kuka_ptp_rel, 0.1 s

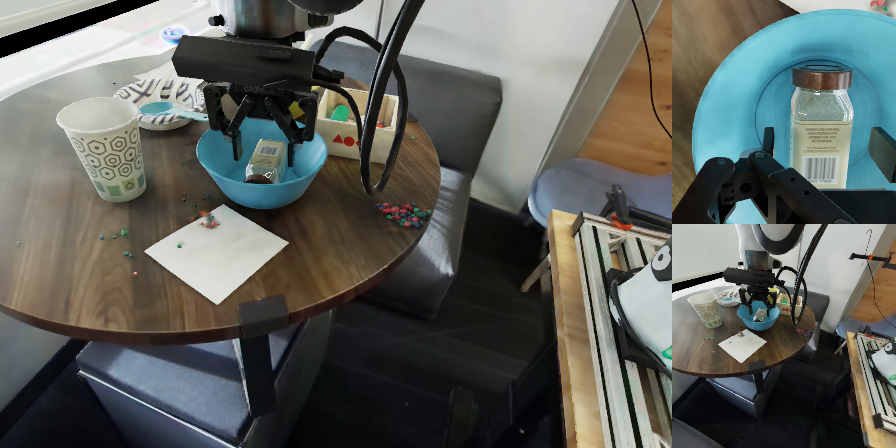R joints -4 18 12 -113 -4 130 86, 599 84 52, -3 1 -100, 97 24 -2, 71. Camera 366 515 372, 20 -72 -67, -93 -34 9

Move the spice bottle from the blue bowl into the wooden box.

PTP_REL {A1 0.06, A2 0.16, A3 -0.05, A4 -0.17, A5 -0.11, A6 0.35, A7 0.10}
GRIP(70.7)
